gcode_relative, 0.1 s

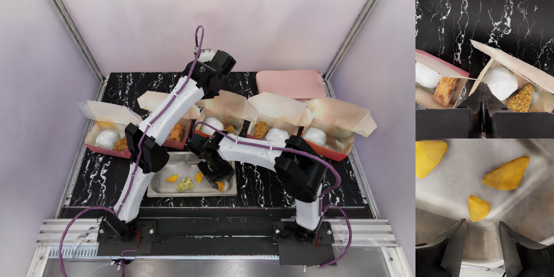R 170 -25 36, 2 -1 -100, 56 -83 2, 46. L 452 42 214, 69 20 -69, 19 -98 -8, 0. Camera -118 11 853, 51 2 -86, 1 -100 -1

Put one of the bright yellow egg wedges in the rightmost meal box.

T1 G91 G1 X-2.3 Y-0.6 Z-8.2 A0.2 B-0.1 C0.4 S45.5
T2 G91 G1 X-0.5 Y-0.5 Z1.2 A-0.1 B0.0 C-0.2 S0.0
